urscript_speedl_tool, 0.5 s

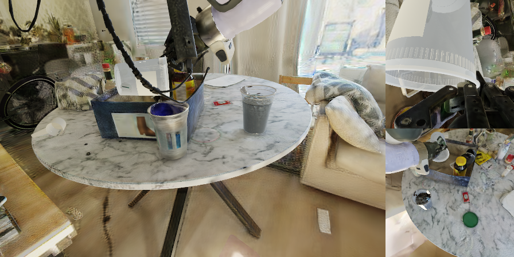R -95 88 619, -76 43 50, -13 -84 53, 7. Camera 286, -3 46 89, 100 6 0

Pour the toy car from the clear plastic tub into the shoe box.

speedl(in_tool([-0.014, -0.038, 0.037, -0.13, 0.04, 0.52]), a=5)
rq_move(255)
